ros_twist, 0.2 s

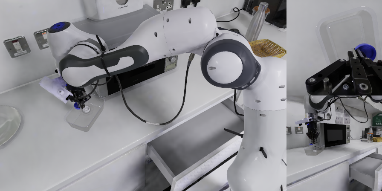R 576 335 87, -1 0 -100, 94 34 -1, 4. Camera -54 444 741, 59 -38 -71, -53 -85 0

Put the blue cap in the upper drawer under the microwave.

twist: {linear: {x: 0.000, y: 0.000, z: 0.006}, angular: {x: 0.00, y: 0.00, z: 0.00}}
gripper: {position: 0.000}
